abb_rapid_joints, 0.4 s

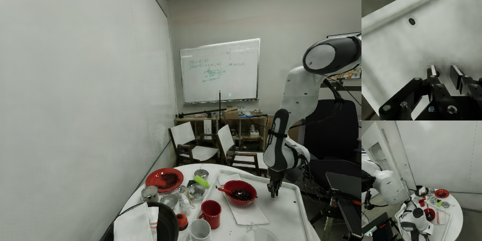R joints -28 49 0 -131 18 178 -25, 385 -231 30, -2 2 -100, 36 93 1, 24. Camera 394 566 632, 56 -79 -24, -82 -56 -8
MoveAbsJ [-27.9,49.4,0.0,-131.2,18.2,178.1,-24.7], vmax, fine, tool0;
g_MoveTo 24.4;

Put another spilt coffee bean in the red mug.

MoveAbsJ [-28.5,52.4,0.0,-128.6,17.9,180.0,-25.1], vmax, fine, tool0;
g_MoveTo 23.6;
